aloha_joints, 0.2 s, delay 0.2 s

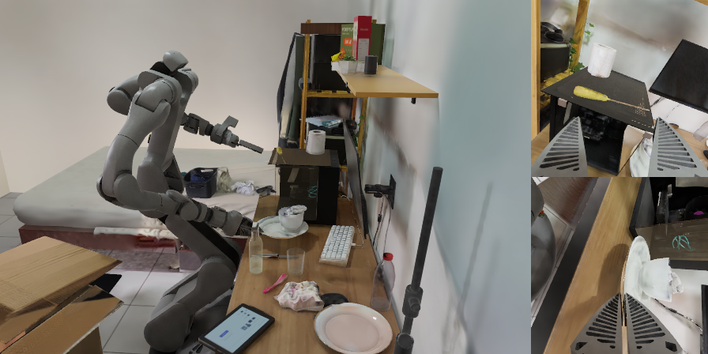R joints -94 -50 -55 -120 -68 -35 -1, 330 -29 61, 78 42 -47, 42 22 88, 5. L joints 158 -18 -7 -165 -19 13 -16, 300 261 327, 93 1 -37, 14 -93 33, 119. Camera 522 -1544 862, -10 93 -34, 99 11 0
[2.765, -0.319, -0.115, -2.887, -0.335, 0.234, -0.271, 0.99, -1.648, -0.865, -0.963, -2.092, -1.195, -0.613, -0.022, 0.04]

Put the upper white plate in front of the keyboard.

[2.765, -0.319, -0.115, -2.887, -0.335, 0.234, -0.271, 0.99, -1.627, -0.831, -0.971, -2.022, -1.176, -0.588, -0.049, 0.00]
